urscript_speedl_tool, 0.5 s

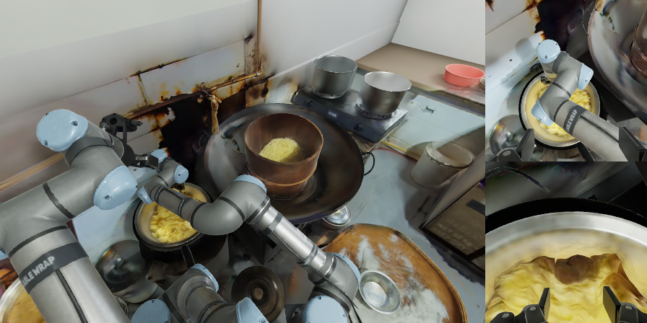R -411 1013 727, 0 100 4, 99 0 17, 61. L -337 502 466, -3 87 50, 100 4 -1, 88. Camera 1747, -2 72 69, 100 3 0

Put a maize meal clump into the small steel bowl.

speedl(in_tool([0.001, -0.001, -0.001, 0.00, 0.00, 0.00]), a=5) # right
rq_move(78) # right
speedl(in_tool([0.000, 0.000, 0.000, 0.00, 0.00, 0.00]), a=5) # left
rq_move(0) # left
